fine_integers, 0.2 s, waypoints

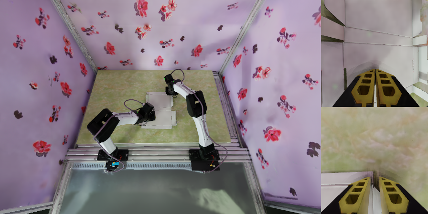R 508 -108 15, 40 -3 -92, -3 -100 2, 15. L 285 42 15, 42 -38 -83, -5 -92 39, 0. Camera -165 -5 951, 50 -1 -87, 0 -100 1
50791,-10751,1455,30505,-398,6307,1545,28458,4246,1540,26682,472,5999,0

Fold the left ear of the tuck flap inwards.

50704,-10801,1621,30610,-413,6225,5522,27902,4684,882,27097,493,5609,0
